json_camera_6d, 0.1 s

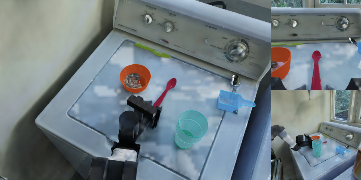R 73 61 847, 55 -63 54, 83 46 -31, 42. Camera 756, -1 -55 -84
{"arm": {"position": [0.073, 0.061, 0.847], "rotation": [0.050, -0.621, -0.782, 0.832, 0.460, -0.312], "gripper": 0.042}}

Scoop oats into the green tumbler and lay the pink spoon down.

{"arm": {"position": [0.073, 0.065, 0.851], "rotation": [0.056, -0.640, -0.766, 0.833, 0.454, -0.318], "gripper": 0.000}}
